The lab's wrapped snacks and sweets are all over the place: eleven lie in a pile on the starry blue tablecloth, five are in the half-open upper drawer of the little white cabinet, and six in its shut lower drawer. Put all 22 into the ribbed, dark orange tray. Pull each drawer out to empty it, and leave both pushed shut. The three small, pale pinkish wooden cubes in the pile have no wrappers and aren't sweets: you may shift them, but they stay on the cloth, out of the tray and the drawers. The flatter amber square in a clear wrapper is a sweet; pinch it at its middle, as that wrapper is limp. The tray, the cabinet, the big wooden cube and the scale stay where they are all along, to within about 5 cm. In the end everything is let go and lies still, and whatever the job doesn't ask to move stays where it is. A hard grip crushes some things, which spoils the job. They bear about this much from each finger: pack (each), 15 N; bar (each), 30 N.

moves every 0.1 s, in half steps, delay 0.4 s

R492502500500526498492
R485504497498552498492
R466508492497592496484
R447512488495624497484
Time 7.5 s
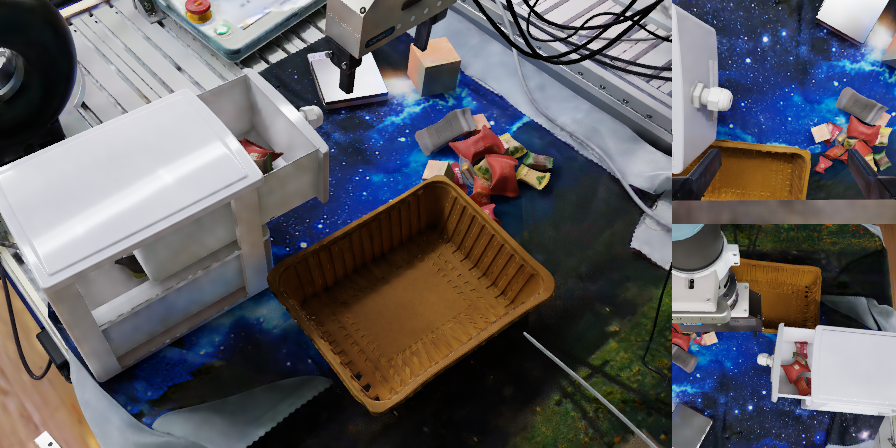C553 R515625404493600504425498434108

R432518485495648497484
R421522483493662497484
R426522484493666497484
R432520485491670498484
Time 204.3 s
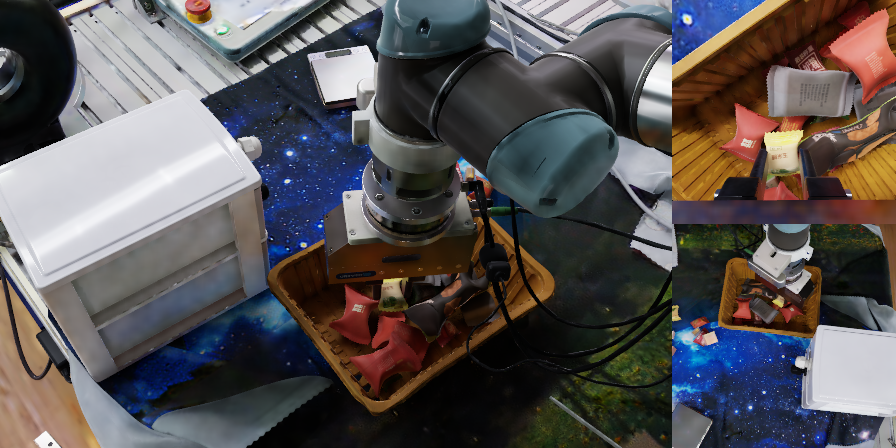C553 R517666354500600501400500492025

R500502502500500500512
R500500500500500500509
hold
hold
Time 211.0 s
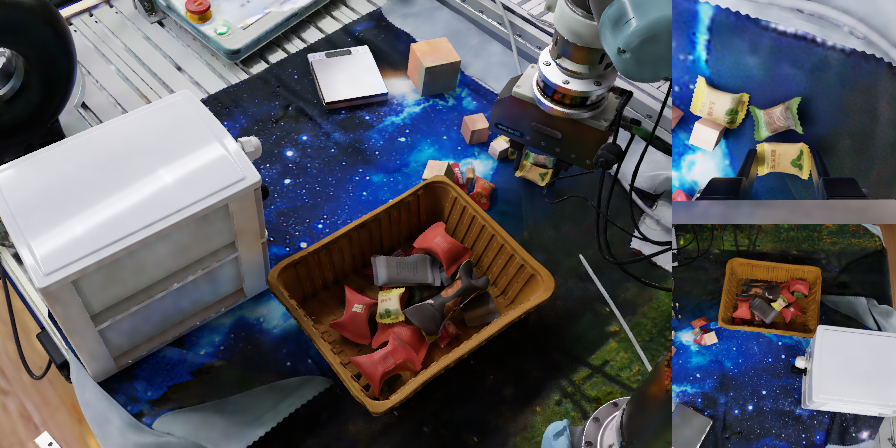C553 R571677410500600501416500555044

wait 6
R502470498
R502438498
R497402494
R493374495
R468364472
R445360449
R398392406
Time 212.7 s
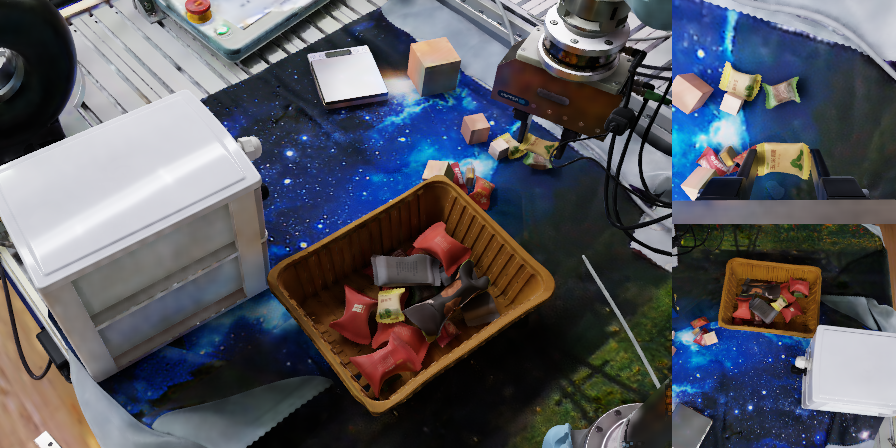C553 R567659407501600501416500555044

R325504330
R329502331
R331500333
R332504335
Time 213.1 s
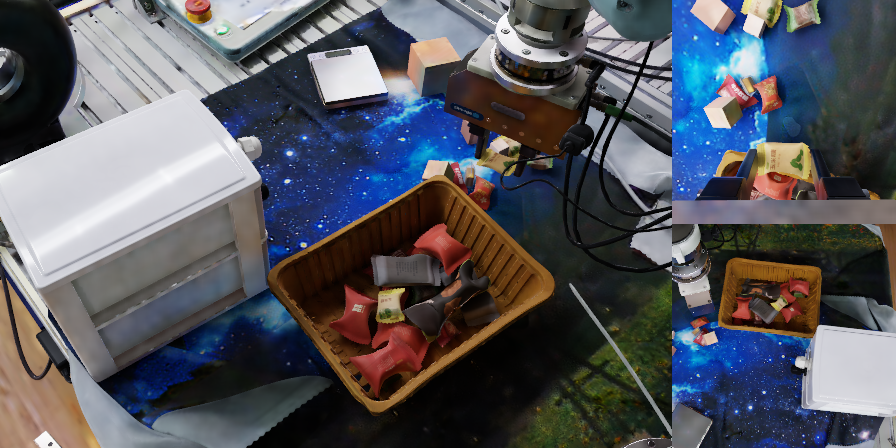C553 R551653393500600501416500555044

R334506336
R347528350
R360546366
R400578405
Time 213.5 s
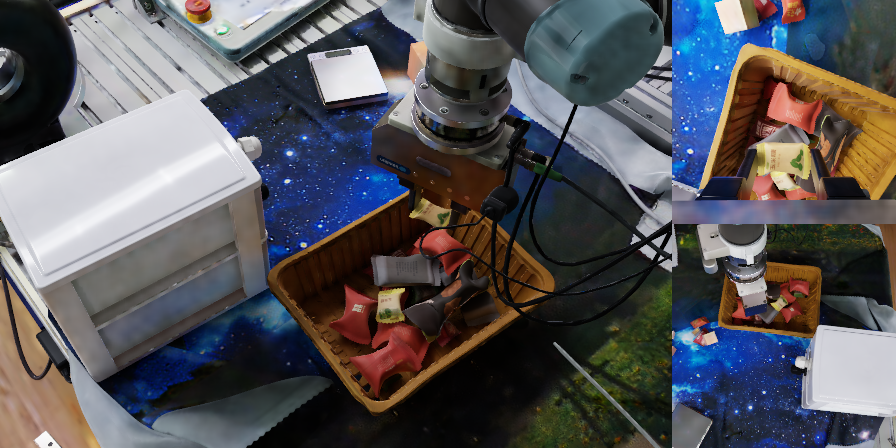C553 R527654371501600501416500555044

R440604440
R476602472
R499588496
R507560503
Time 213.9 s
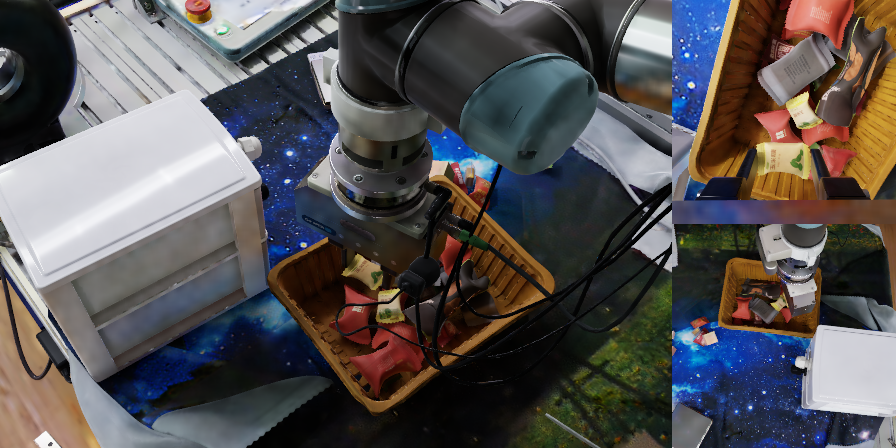C553 R508657353501600501416500555044

R507536505
R505520505
R503508504
R502504502498500500514
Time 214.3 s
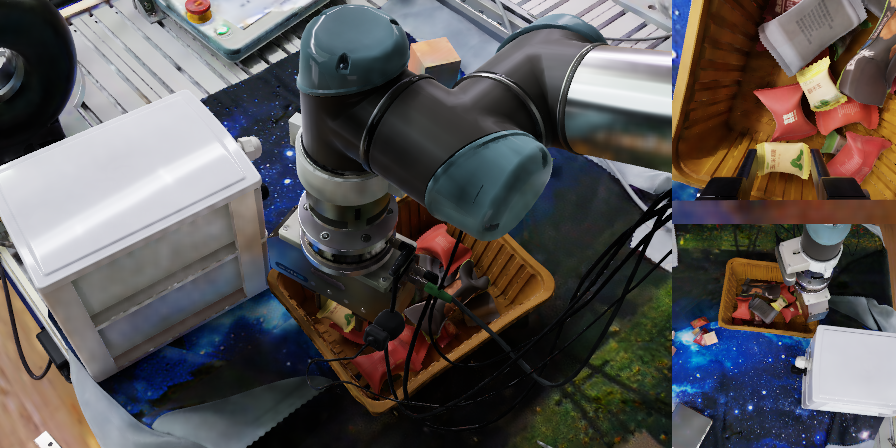C553 R503668348501600501416500555044

R500500500498500500512
R500498500500500500509
R500496498
R500496498
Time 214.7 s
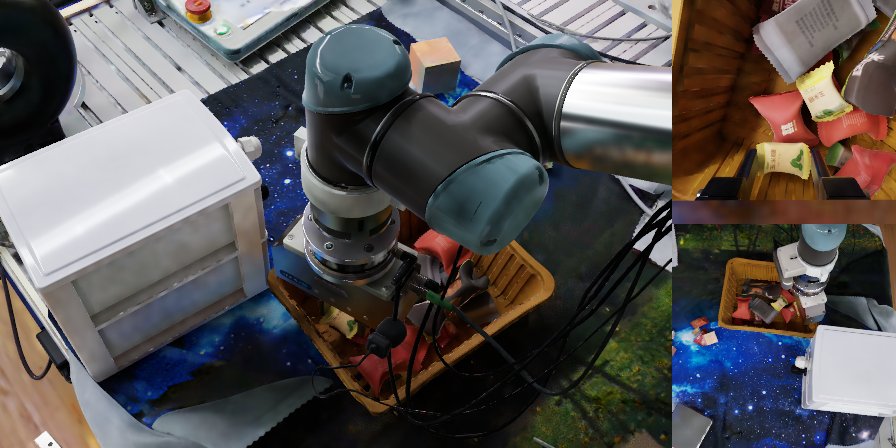C553 R504672348501600501416500555045

R500496498
R500496498
R498496500
R498496500
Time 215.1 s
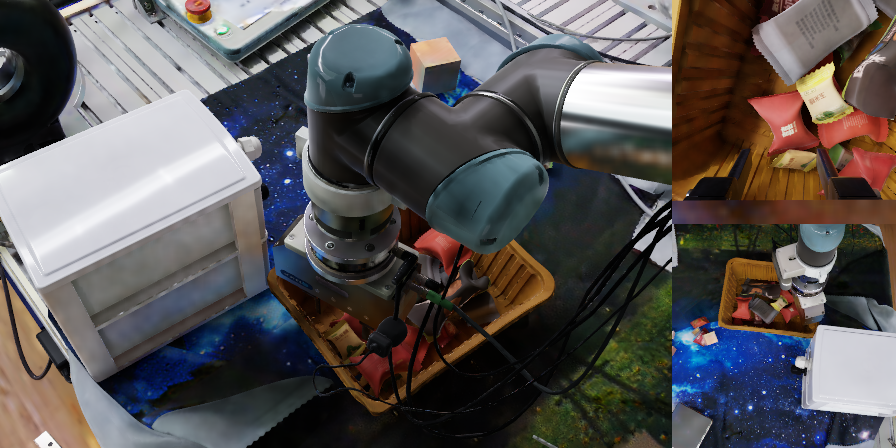C553 R504672349500600501416500555055

hold
hold
hold
hold
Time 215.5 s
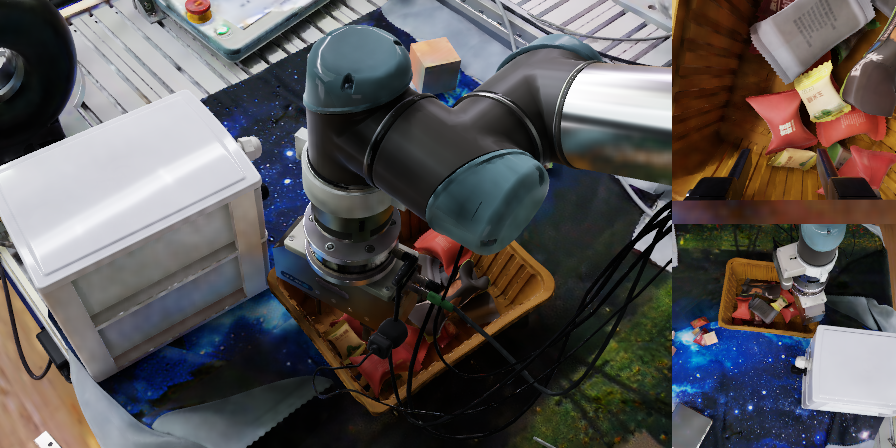C553 R504672348501600501416500555055

hold
R500470502498498500500
R500438502498496500500
R510410510498484500500
R520392519500472500500
R555408553500450500495
R587432583500432500495
R625462620500418500490
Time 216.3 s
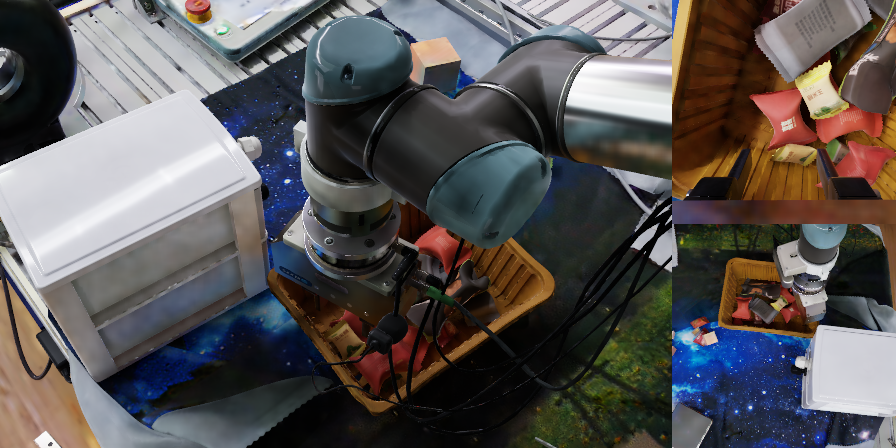C553 R504669348501600501416500554055

R655484649500412500490
R668496661500400500490
R674506662500390500494
R673506660500384500500
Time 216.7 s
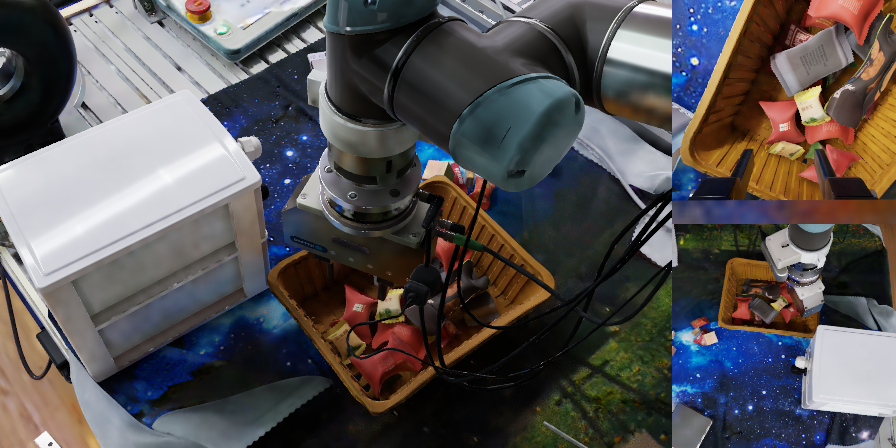C553 R509658354500600501408500538050

R671506658500380500500
R671506660500378500500
R675502666500376500500
R675504668500378500500
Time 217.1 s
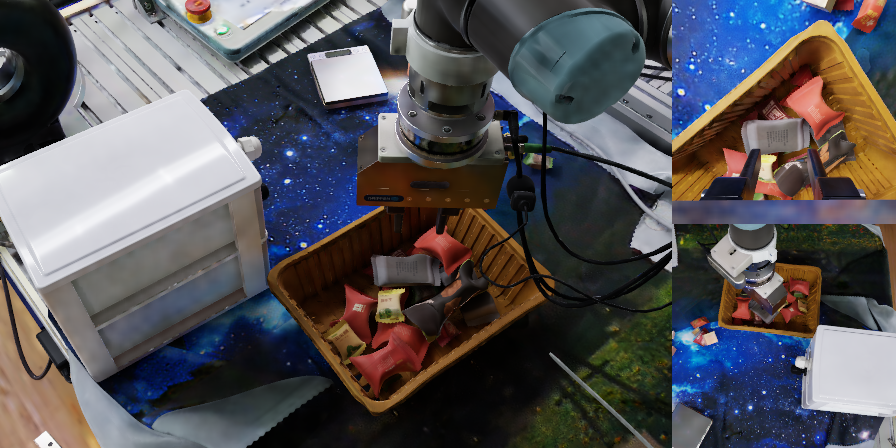C553 R525656370500600501400500505039

R677504669500382500500
R672514662500390500500
R664524656500400500500
R627542618500420500500
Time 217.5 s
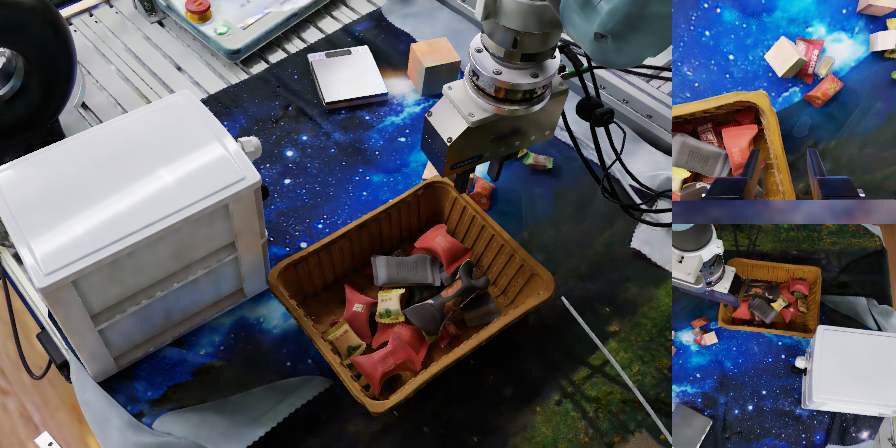C553 R547656390499600501411500454039

R592556584500436500500
R550552547500458500500
R520544519500474500500
R505530505500486500500
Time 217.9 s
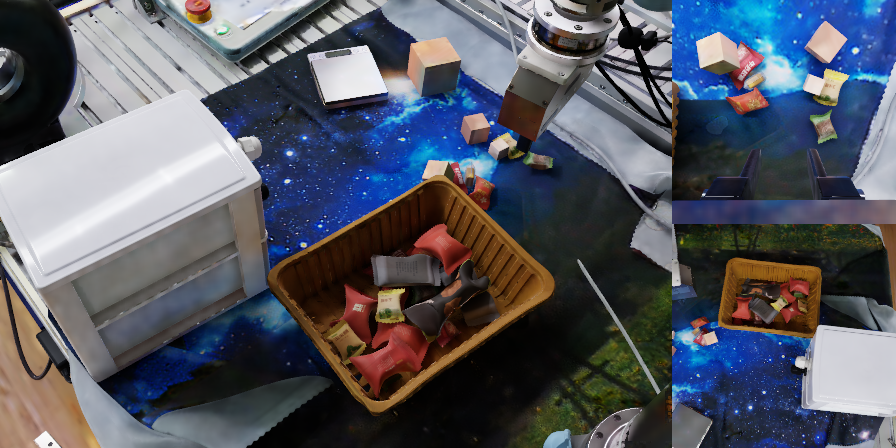C553 R564657408499600501438500422039

R499522496498494500500
R499514496
R499510496
R499508496
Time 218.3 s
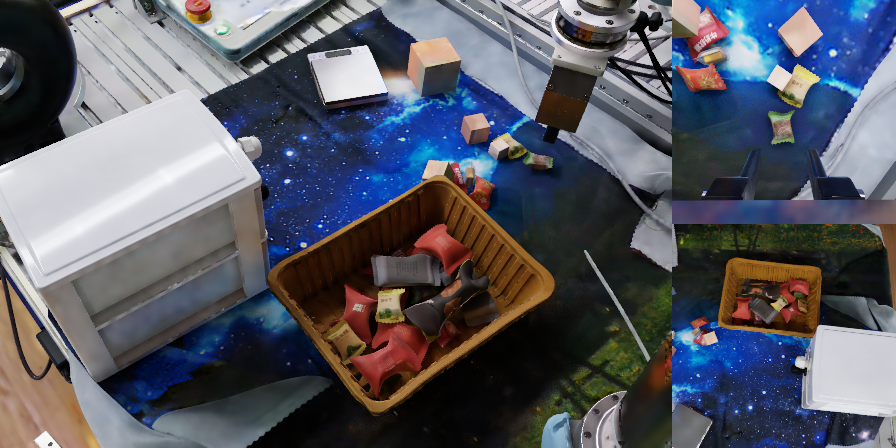C553 R575663418499600501460500408039

R499506496
R500506498
R500504498
hold
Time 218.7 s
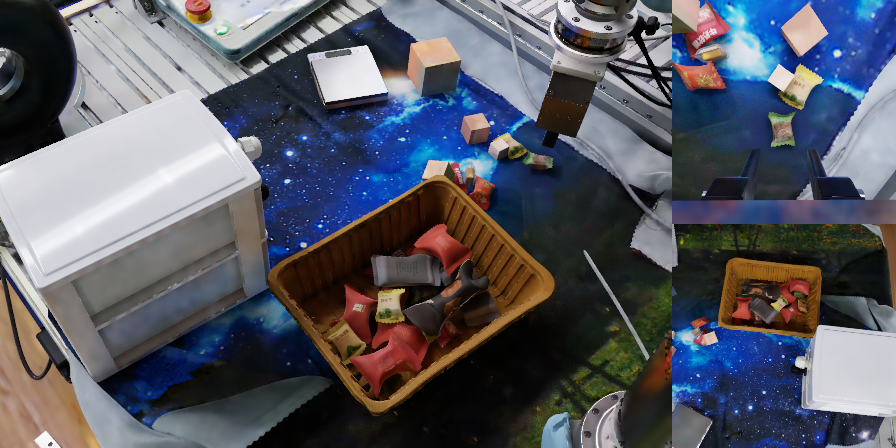C553 R575664417499600501461500408039

hold
hold
R500530502
R500562502
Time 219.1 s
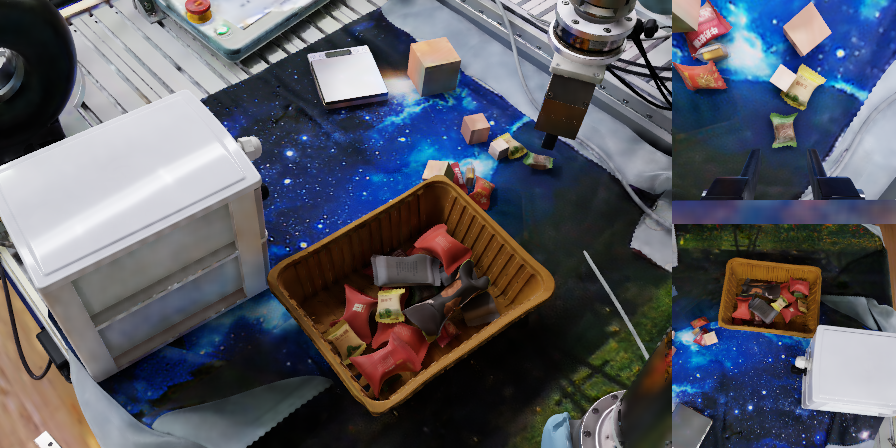C553 R575665417499600500461500408038

R500582502
R500594502
R500572500
R500550500
R500528500
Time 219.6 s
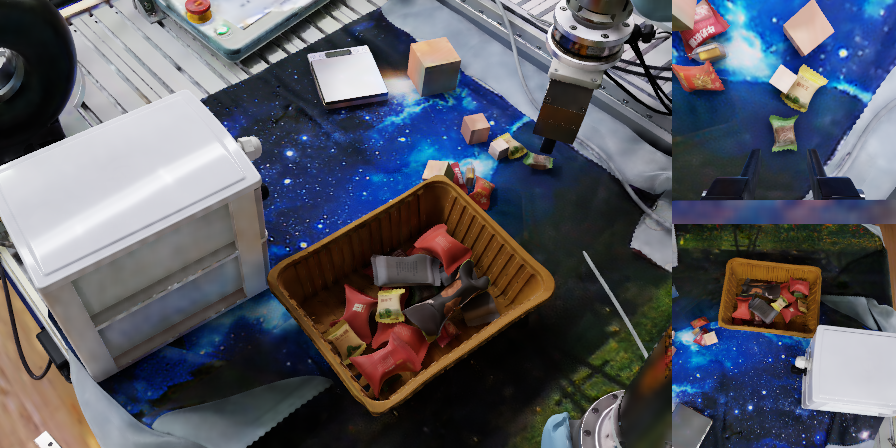C553 R575668417499600500462500408039

R500514500
R500506500
hold
R500500500500500500494
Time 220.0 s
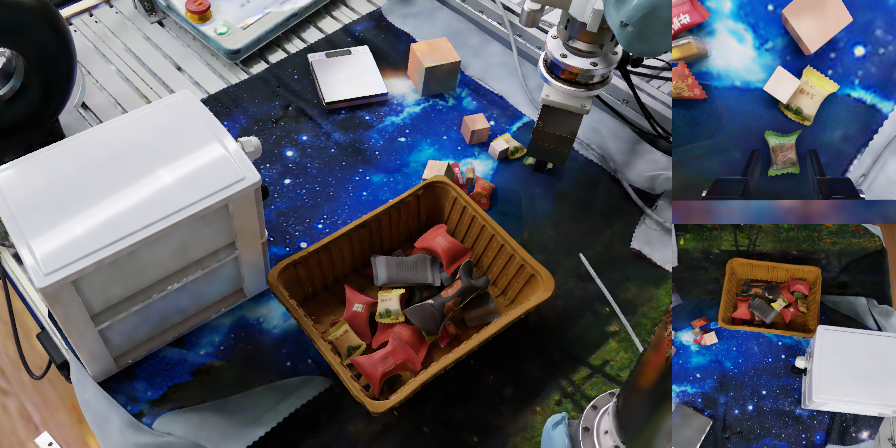C553 R575677417499600500462500408038

R500500500500500500494
R500498500500500500488
R500498500500500500488
R500498500500500500488
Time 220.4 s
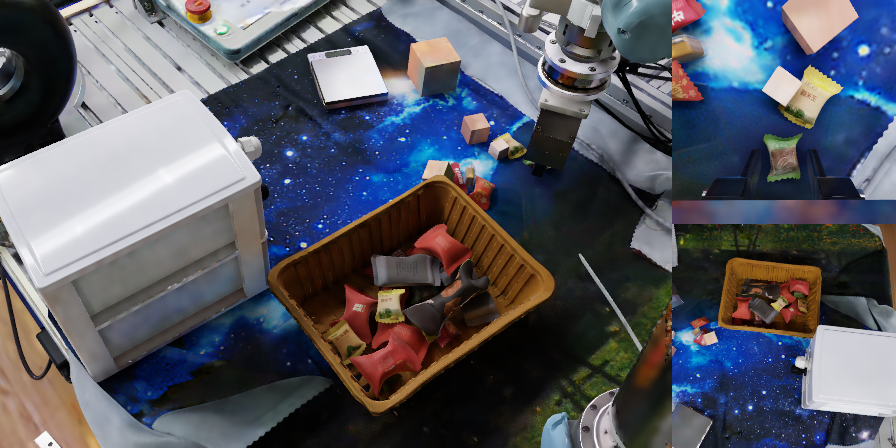C553 R575679417499600500462500408038

R500498500500500500488
R500498500500500500488
R500498500500500500489
R500498500500500500494
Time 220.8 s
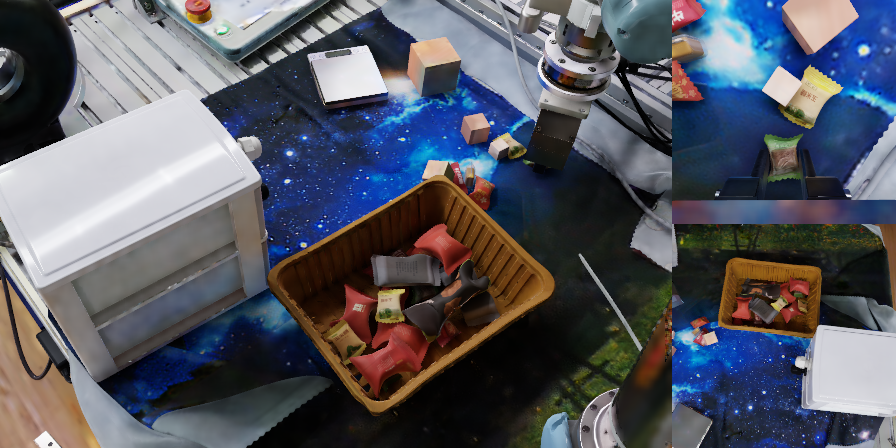C553 R575679417499600500462500408023

R500498502500500500494
R500498502500500500494
R500498502502500500504
hold
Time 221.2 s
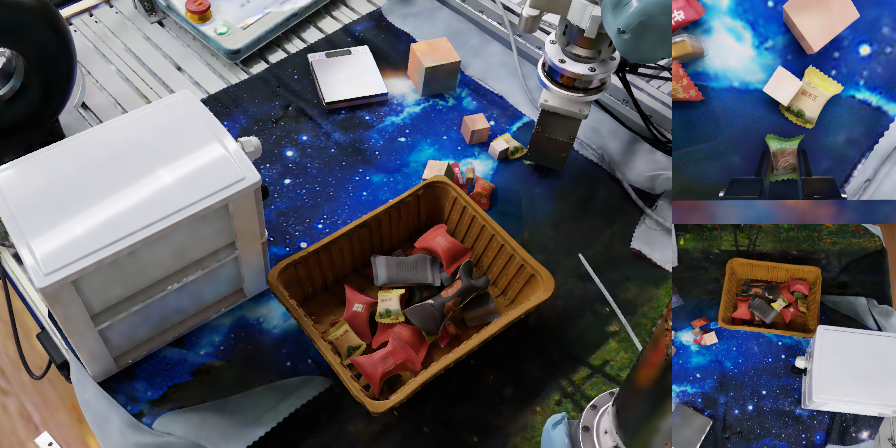C553 R575679417499600500462499408020

hold
hold
hold
hold
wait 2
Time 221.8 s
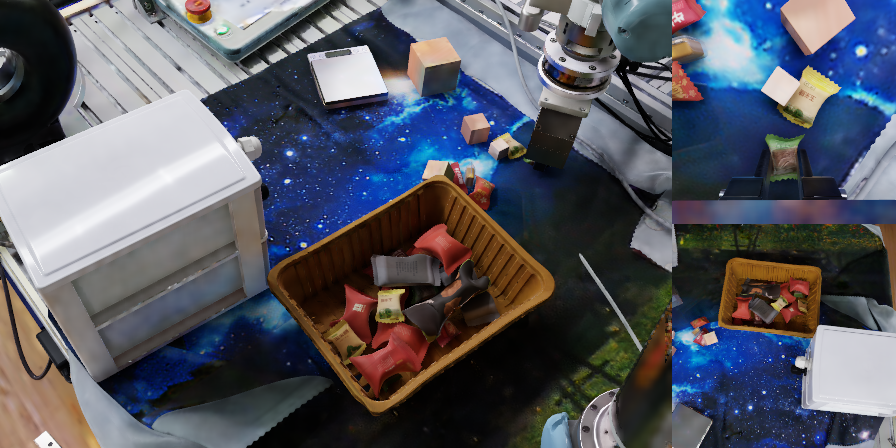C553 R575678417499600500462500408020

hold
R500472500
R500442500
R498406498498502500500
R496378499
R480360481500508500500
R467350464500512500500
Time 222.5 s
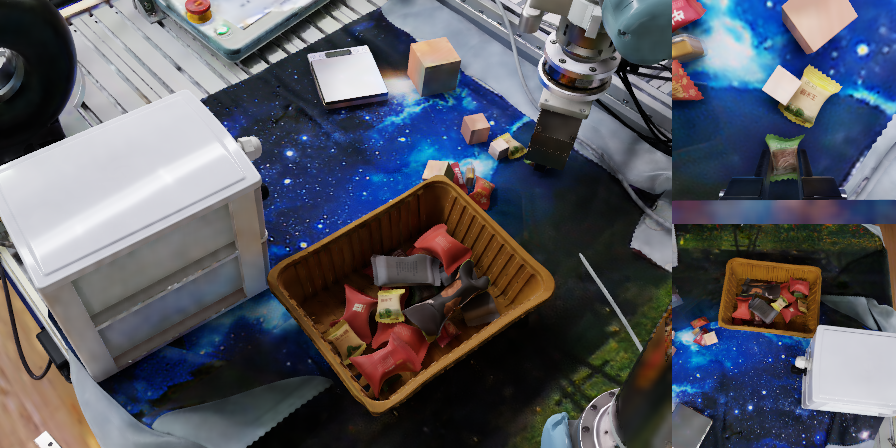C553 R575678417499600500461500408020

R430374420500516500500
R396402384500520500500
R370444352500520500500
R351480331500520500500
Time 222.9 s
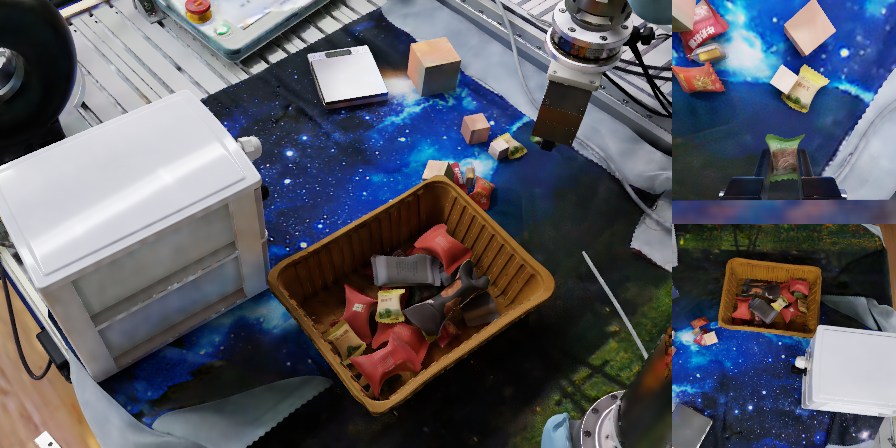C553 R574665416499600500460500408020

R348500324500520500500
R347508322500522500500
R350506325500522500500
R353504327500522500500
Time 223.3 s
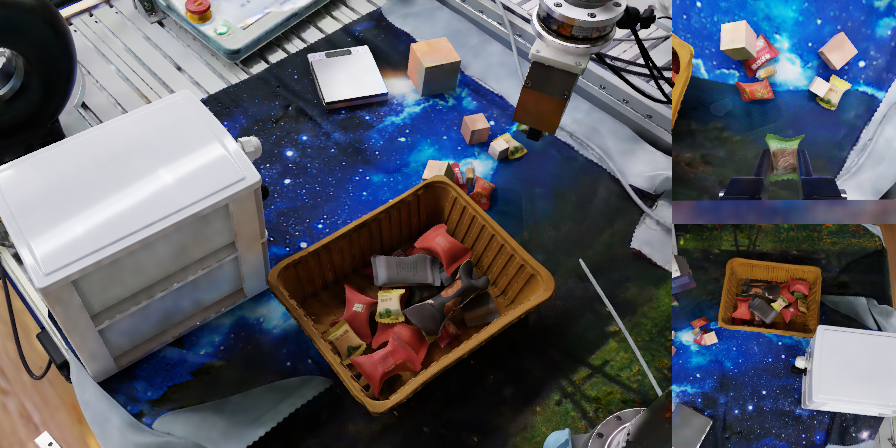C553 R563652405499600500453500412020

R353502327500522500500
R353502327500520500500
R355506328500520500500
R358510332498518500500
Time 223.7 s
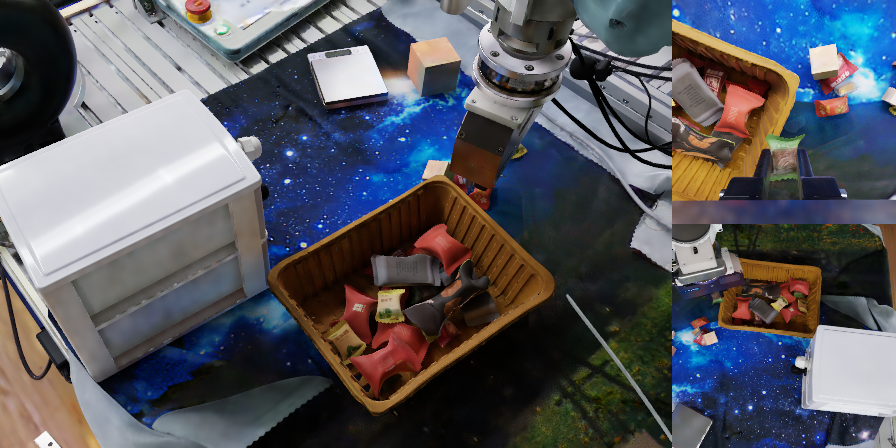C553 R544653384499600501446500416020

R373532347498516500500
R386554365500516500500
R423582409500512500500
R457604447500510500500
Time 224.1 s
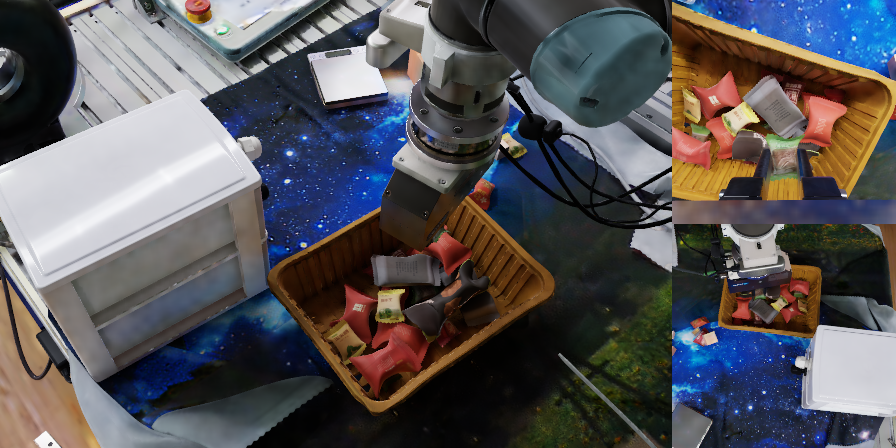C553 R526653363499600501439500421020

R484598481
R502584500
R505558505
R505536505
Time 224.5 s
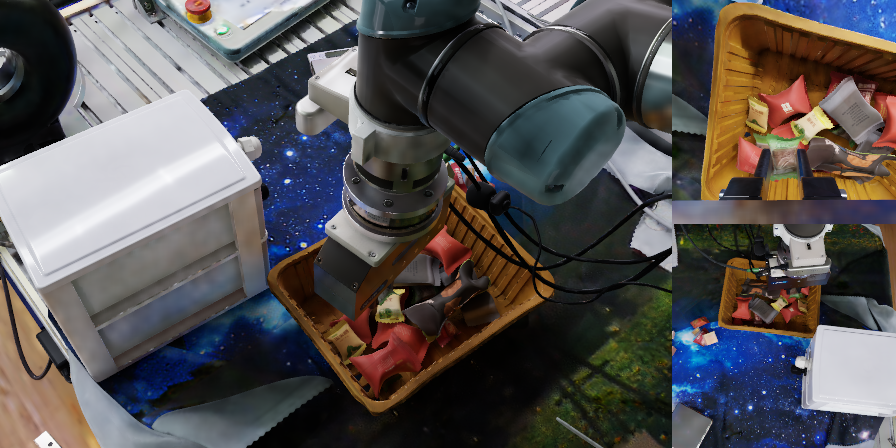C553 R513657348499600501434500425020

R505520505
R503510504
R502506502500500498514
R500502502500500498512
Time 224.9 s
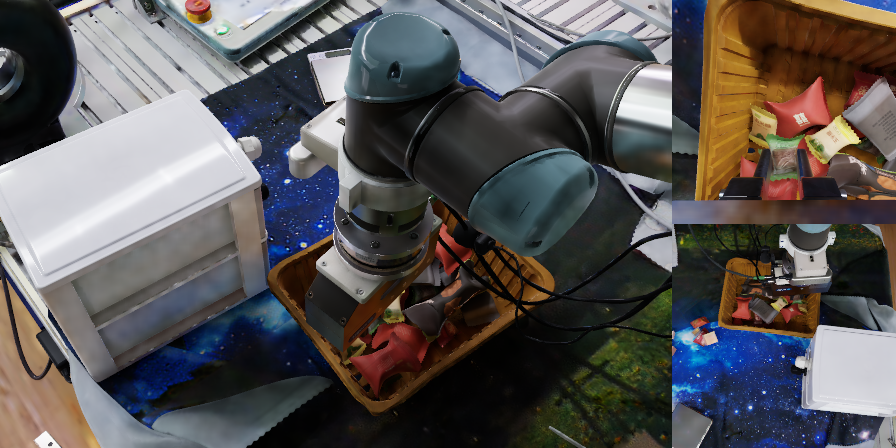C553 R511669346499600501432500427020

R500500500500500498509
hold
hold
hold
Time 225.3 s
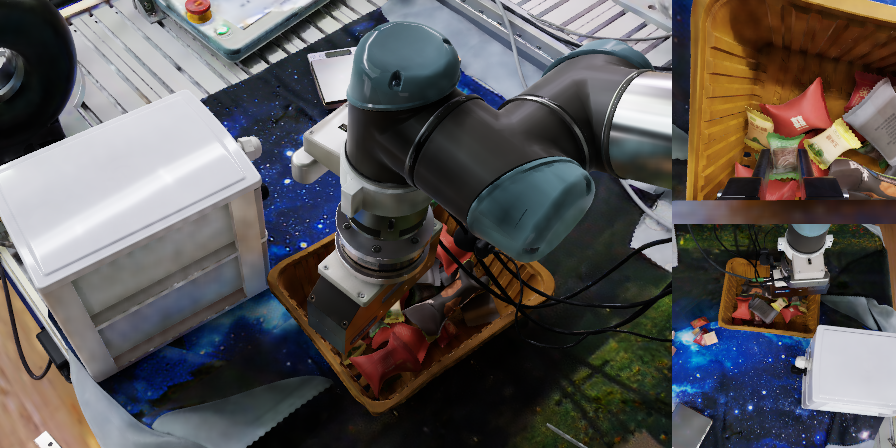C553 R511670346499600501432500427023

hold
hold
hold
hold
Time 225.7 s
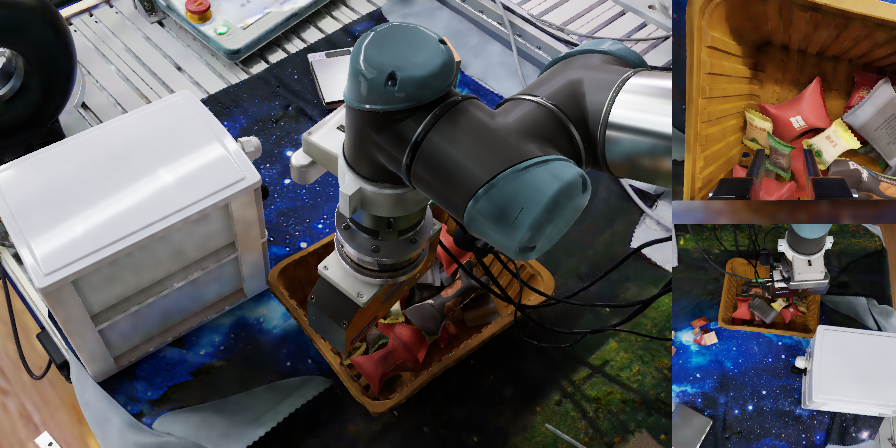C553 R512671346500600501432500427031

hold
R500468502500502502500
R500434502500506500500
R508408519502522500500
R515394536504538497500
R538416592505564495522
R558440644506586491522
R578468691506604489515
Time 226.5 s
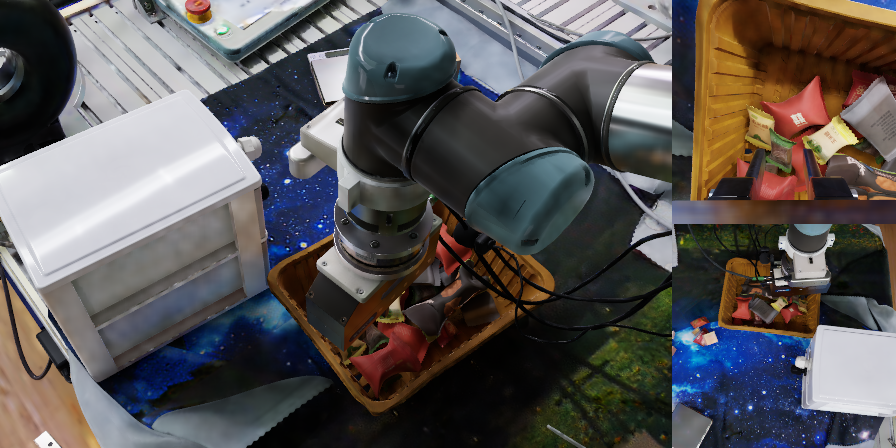C553 R511667346500600501431500427031

R589490721506614487500
R595500730503622485500
R598504732503628485500
R594508722501620485500
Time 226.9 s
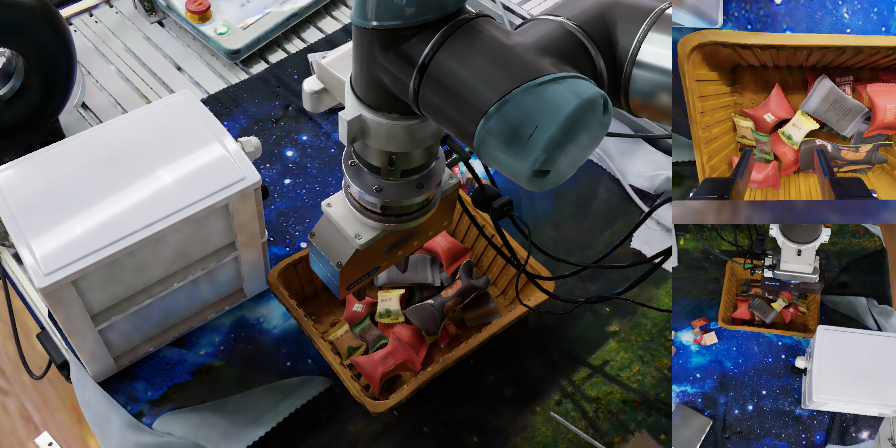C553 R515657355502600502416503445052

R590510713499612486500
R574520671498592488500
R558528631498574490500
R538532578497550493500
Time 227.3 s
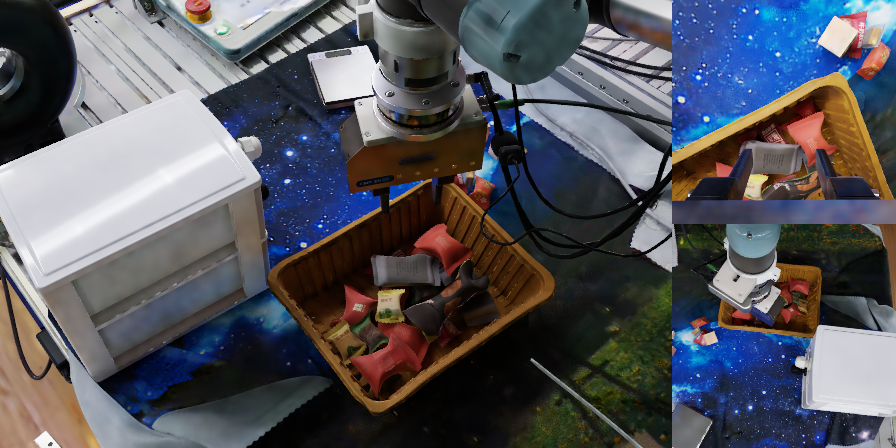C553 R525656382509600501401509492053

R520532539497530496500
R509524517498516498500
R505516505500508498500
R503510504
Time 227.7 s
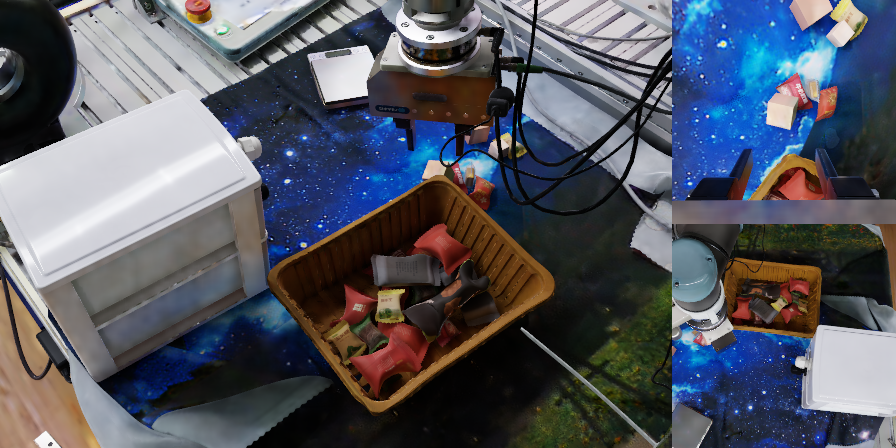C553 R534657404514599496406514532053

R502508502
R502506500
R502506500
R500504500
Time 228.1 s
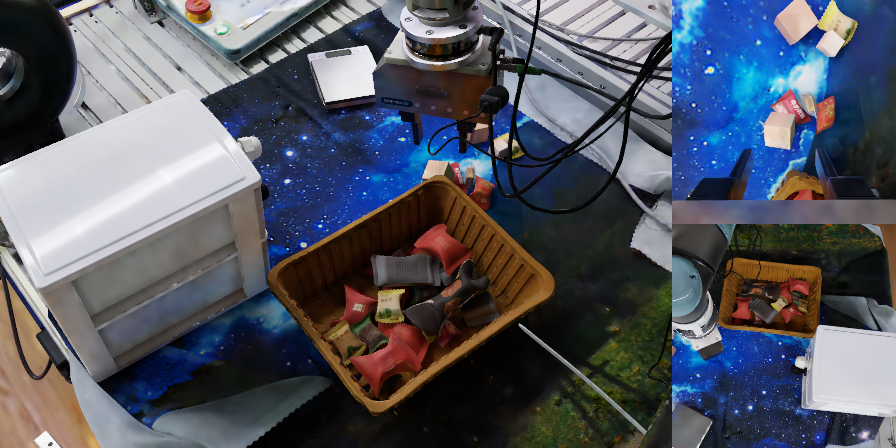C553 R536660407514599494410515540053

hold
hold
hold
R504532497
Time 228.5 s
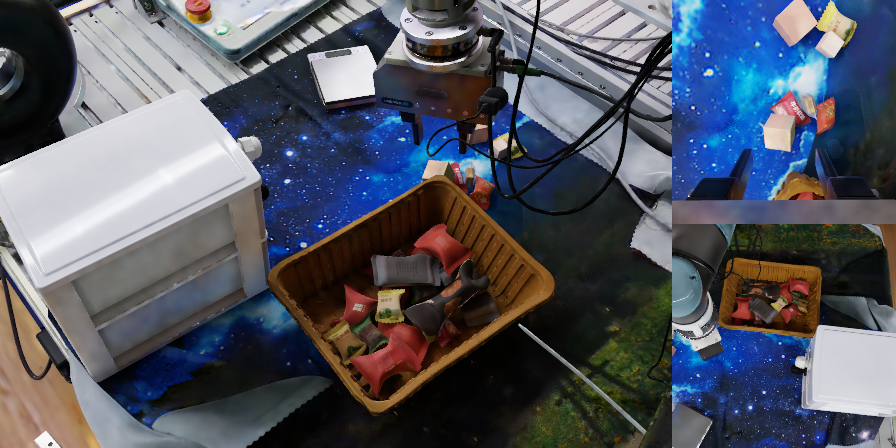C553 R536661407515599494410516541053

R507564497
R509584496
R511594496
R511572496
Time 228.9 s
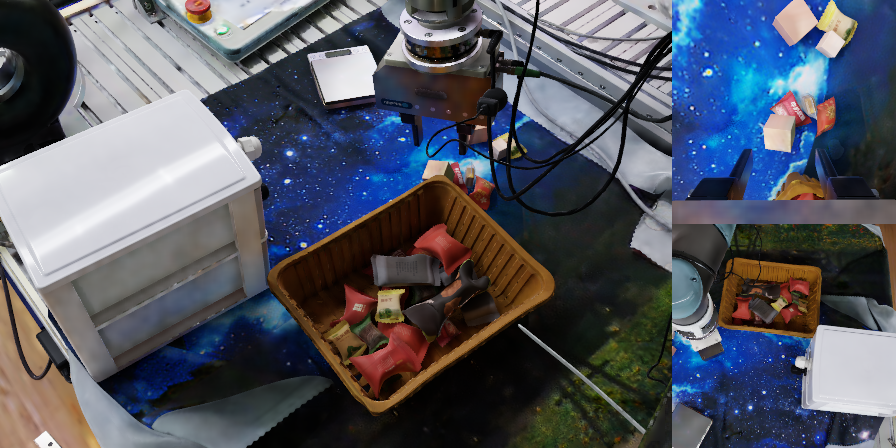C553 R536661407515599494410516541053

R507548497
R506526499
R504512499
R502506502
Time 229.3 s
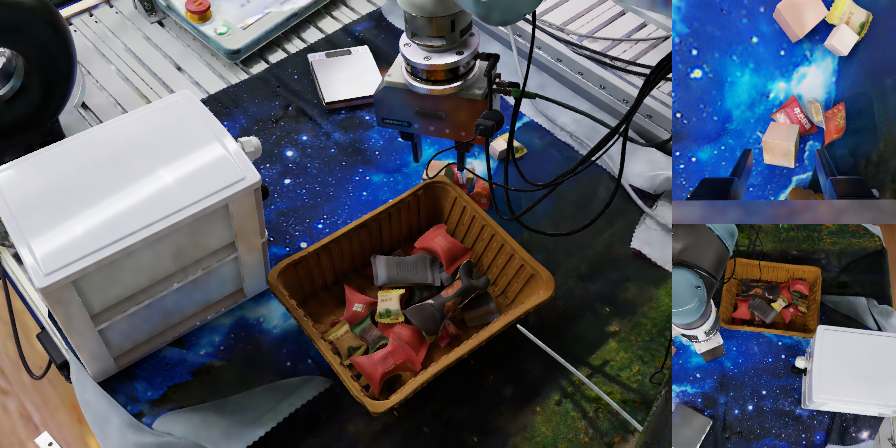C553 R536670407515599494410516541053

hold
R502500502500500500495
R502500500500500500495
R502500500500500500492
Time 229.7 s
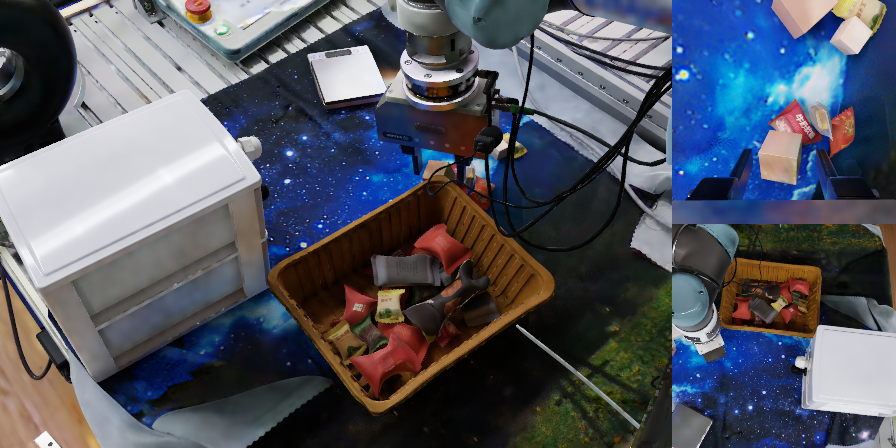C553 R537674407515599494410516541053

R500498500500500500492
R500498500500500500492
R500498500500500500492
R500498500500500500492
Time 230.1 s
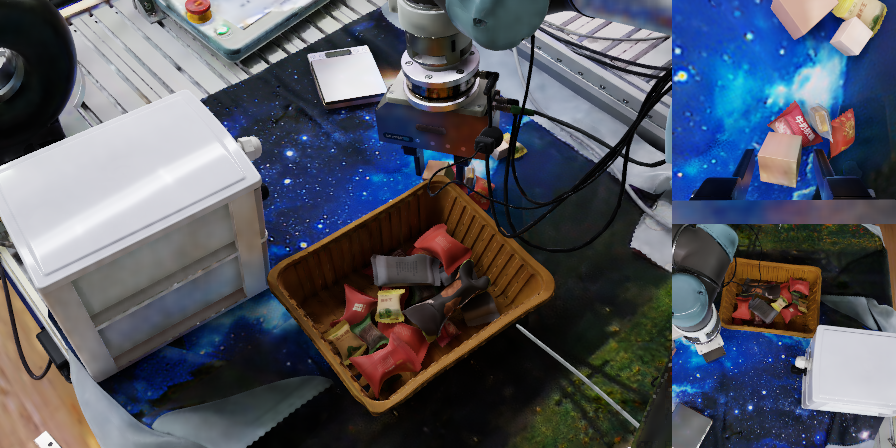C553 R537675407515599494410516541048

R500498500500500500492
R500498500500500500492
R498498500500500500492
R498498500500500502495
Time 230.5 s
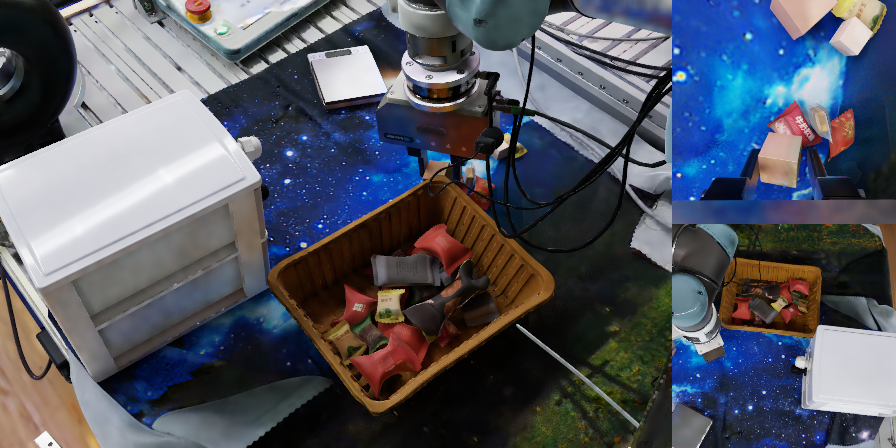C553 R537675407515599494410516541038

R498498502500500502495
R498498500500500502506
R498500500
hold
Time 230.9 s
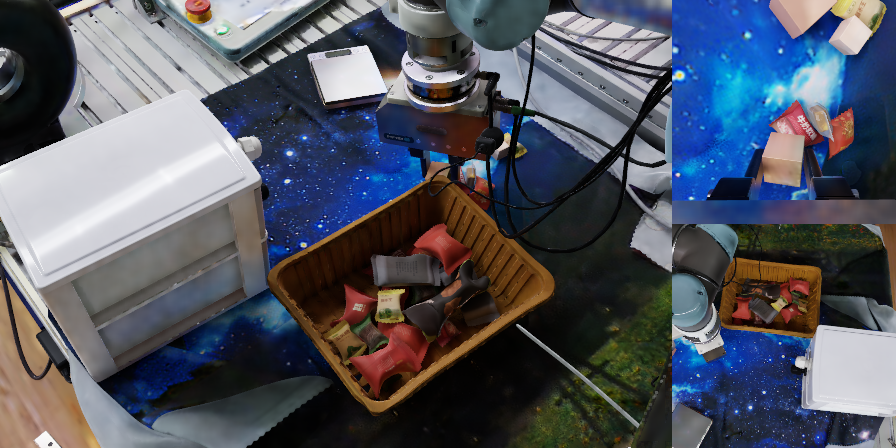C553 R538675406515599494410516541033

hold
hold
R500476500
R498450502
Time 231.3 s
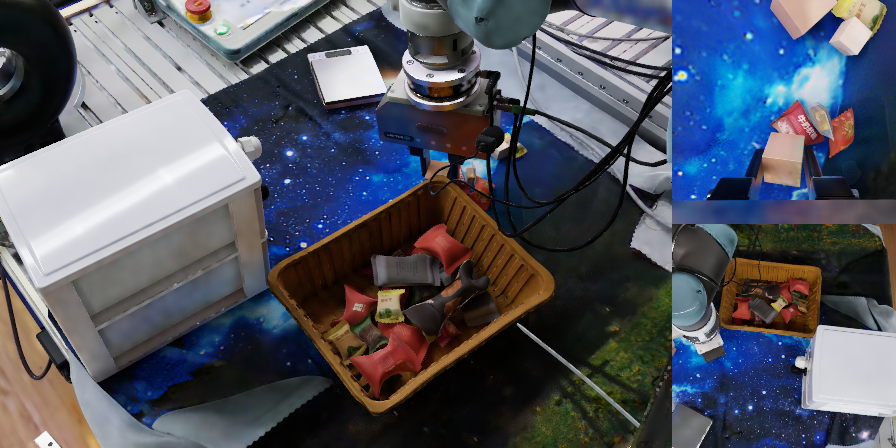C553 R537674407514599494410515541033

R516436501
R531428502
R585446496
R633464491
R675482489
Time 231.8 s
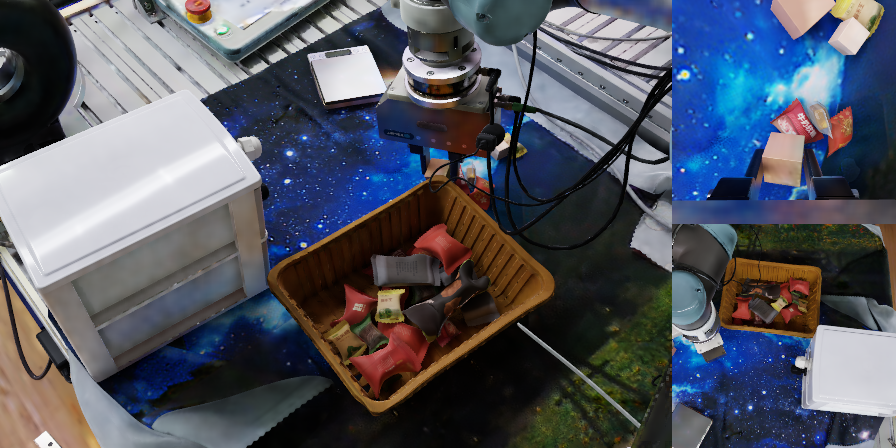C553 R537672407514599494410515541033

R703498483
R681512486
R652522487
R598534489
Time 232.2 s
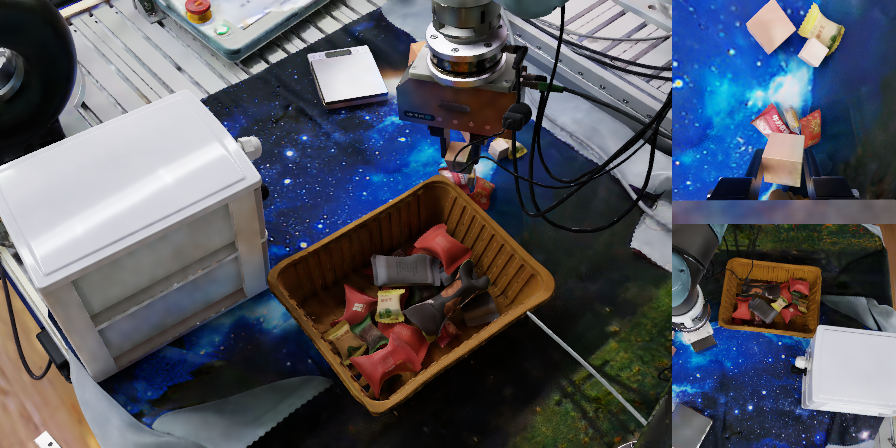C553 R546665407514599494410515541033

R552544494
R522548496
R504550497
R500542498
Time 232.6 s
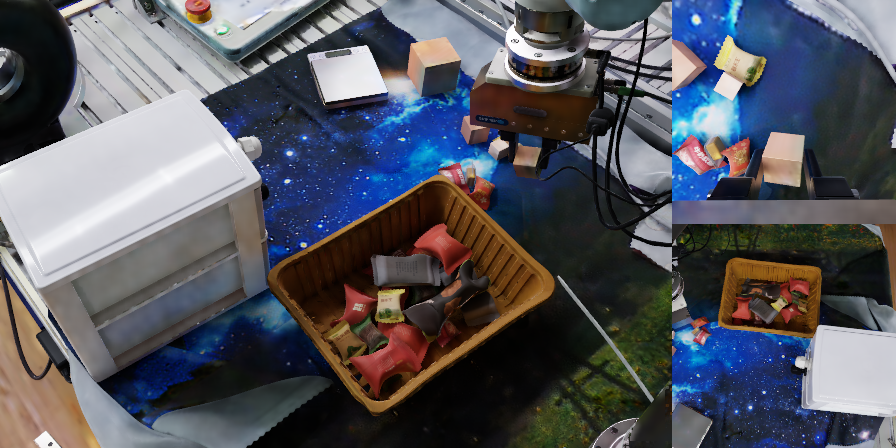C553 R567666405514599494410515541033

R500530498
R500518498
R500510498
R500506498
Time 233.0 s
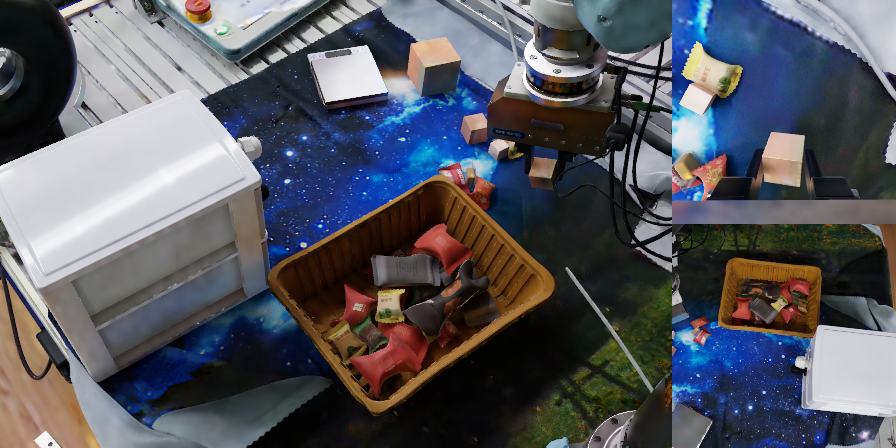C553 R571671405514599495410515541033

R500504498
R500502498500500498514
R500500500500500498510
R500500500500500500507
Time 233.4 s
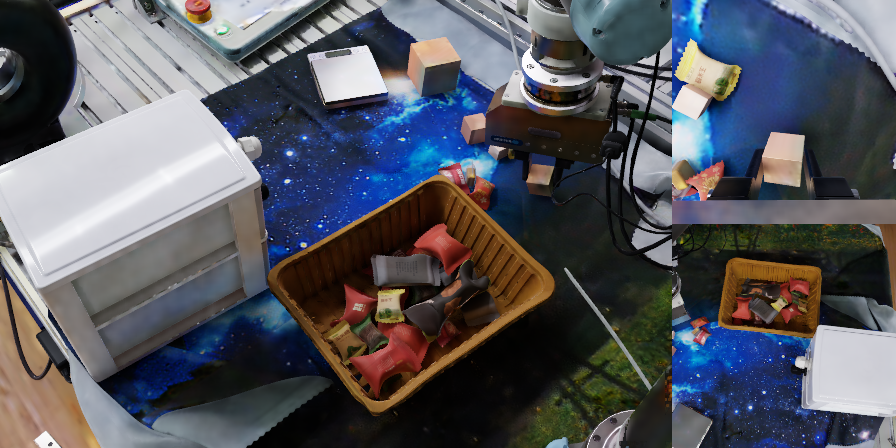C553 R571674405514599495410515541033

hold
hold
hold
hold
